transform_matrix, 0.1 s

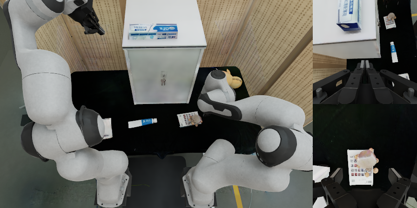R 383 -287 175, 0 0 -100, -99 -17 0, 85. L 491 245 655, 22 -42 -88, -97 -3 -23, 1. Camera -194 2 1182, 52 0 -86, 1 -100 1
right matrix: 0.170 -0.985 0.001 0.383 -0.985 -0.170 0.003 -0.287 -0.003 -0.001 -1.000 0.175; gripper: 0.085
left matrix: -0.072 -0.972 0.224 0.491 -0.908 -0.030 -0.418 0.245 0.413 -0.233 -0.880 0.655; gripper: 0.001

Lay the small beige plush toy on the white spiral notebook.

right matrix: 0.215 -0.977 -0.008 0.375 -0.977 -0.215 0.005 -0.279 -0.007 0.006 -1.000 0.142
left matrix: -0.071 -0.971 0.228 0.493 -0.909 -0.031 -0.416 0.245 0.411 -0.237 -0.881 0.655; gripper: 0.000
